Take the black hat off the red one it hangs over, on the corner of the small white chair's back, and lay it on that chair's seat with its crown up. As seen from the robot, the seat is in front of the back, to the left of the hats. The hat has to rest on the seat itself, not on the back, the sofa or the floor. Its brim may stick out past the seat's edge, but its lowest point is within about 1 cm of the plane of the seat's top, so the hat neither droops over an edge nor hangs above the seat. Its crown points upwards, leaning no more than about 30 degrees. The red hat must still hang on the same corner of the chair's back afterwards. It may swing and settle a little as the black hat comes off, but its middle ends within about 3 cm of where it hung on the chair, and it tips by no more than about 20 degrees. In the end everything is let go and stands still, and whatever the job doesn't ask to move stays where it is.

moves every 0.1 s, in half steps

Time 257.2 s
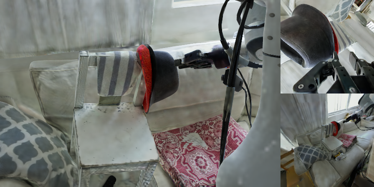C539 R531658477412539528452434442030e560545380

R491508527509500508500
R489506526507500504500
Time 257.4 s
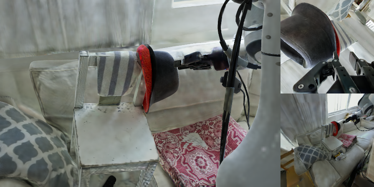C539 R530659478412537528453433442030e560547382

R488504524507500504500
R491504521507500504500
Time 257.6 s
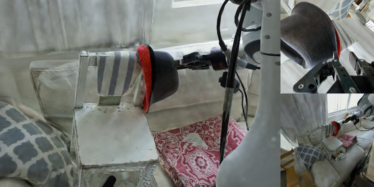C539 R529659479412537528454434441030e560547383

R495502520506500503500
R498500517504500504500
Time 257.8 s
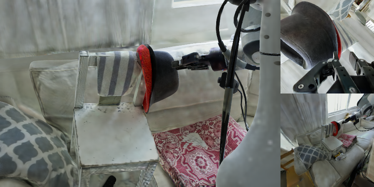C539 R529660479411537528454434441030e560548383

R499496516504502504500
R499496513504502504500
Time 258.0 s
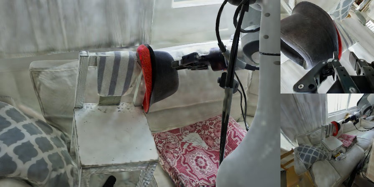C539 R529660480411537528454434441030e560548384

R499494513504502504500
R500494511504500504500
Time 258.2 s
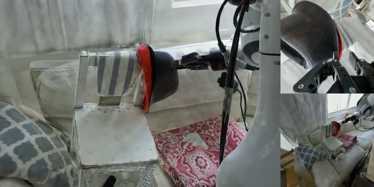C539 R529660480411536529454434441030e560548384

R499494510
R502498507
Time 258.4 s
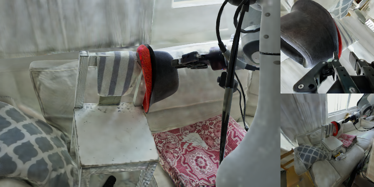C539 R529660481411535529454434440030e560549384

R502500504
hold
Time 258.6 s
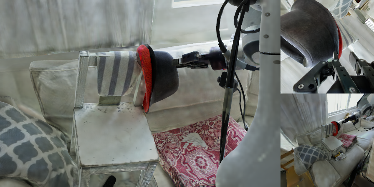C539 R529660481411535529455434440030e560549385

hold
hold
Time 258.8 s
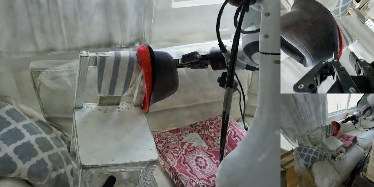C539 R529660481411535529455434440030e560549385

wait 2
R480506503501502499500
R461512509
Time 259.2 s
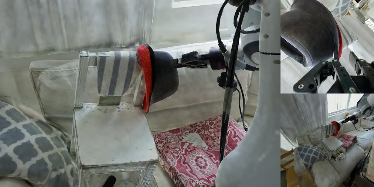C539 R528659482411534529455434440030e560549385

R445520514503504497500
R442528514500504494500
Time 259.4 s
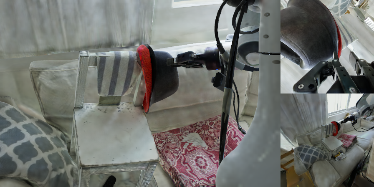C539 R524660483410533530455434439030e559550385

R454528514500504494500
R466526512498502493500
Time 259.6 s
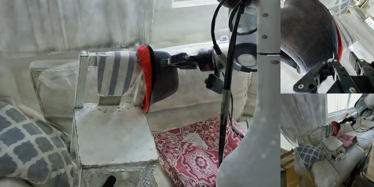C539 R520661483411533530455434440030e558550386

R476522513500502494500
R483520515500502494500
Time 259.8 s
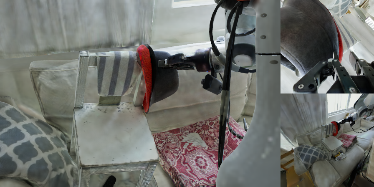C539 R518662484411533530455434440030e557551386

R485518513500502494500
R487518510498502493500
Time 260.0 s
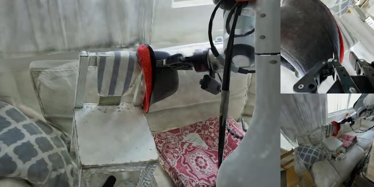C539 R517663484411533531455434439030e556551387

R486516509498502493500
R487516507498502493500
